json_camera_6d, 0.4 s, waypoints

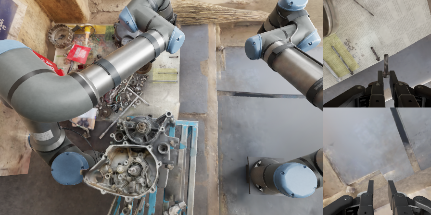R 429 -265 951, 3 25 97, -49 85 -21, 22. L 38 -322 931, 20 23 95, 48 -87 11, 11. Camera 989, -3 -25 -97
{"right": {"position": [0.429, -0.265, 0.951], "rotation": [0.872, 0.466, -0.149, -0.489, 0.848, -0.206], "gripper": 0.022}, "left": {"position": [0.038, -0.322, 0.931], "rotation": [-0.851, -0.438, 0.289, 0.484, -0.868, 0.111], "gripper": 0.011}}

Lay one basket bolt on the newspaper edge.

{"right": {"position": [0.430, -0.266, 0.951], "rotation": [0.872, 0.466, -0.148, -0.488, 0.848, -0.206], "gripper": 0.022}, "left": {"position": [0.082, -0.323, 1.041], "rotation": [-0.967, -0.060, 0.249, 0.120, -0.965, 0.232], "gripper": 0.000}}
